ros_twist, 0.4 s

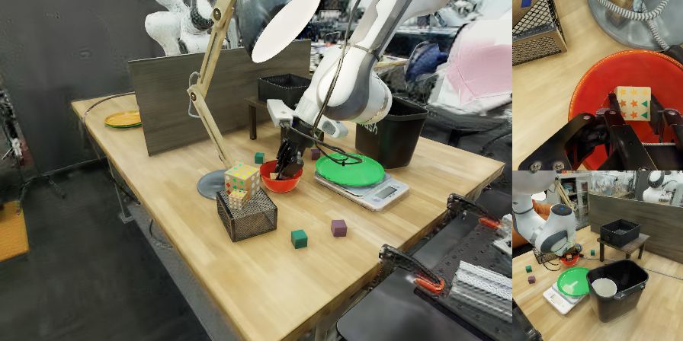R 532 114 29, 24 37 -90, 84 -53 0, 30. Camera 29 567 434, 69 -53 -49, -61 -79 -2

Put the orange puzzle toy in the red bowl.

twist: {linear: {x: -0.001, y: 0.000, z: 0.000}, angular: {x: 0.00, y: 0.00, z: 0.00}}
gripper: {position: 0.005}
